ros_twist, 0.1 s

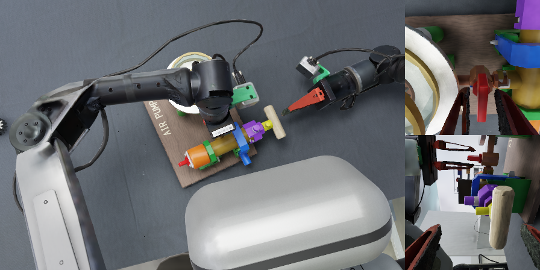R 326 -168 105, -18 98 -1, 6 0 -100, 67. L 353 3 121, -1 -3 -100, -99 -12 2, 21. Camera 166 75 1037, 17 -5 -98, -26 -96 0

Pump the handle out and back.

right_twist: {linear: {x: 0.000, y: 0.000, z: 0.000}, angular: {x: 0.00, y: 0.00, z: 0.00}}
right_gripper: {position: 0.068}
left_twist: {linear: {x: 0.000, y: 0.003, z: 0.142}, angular: {x: 0.00, y: 0.00, z: 0.00}}
left_gripper: {position: 0.022}
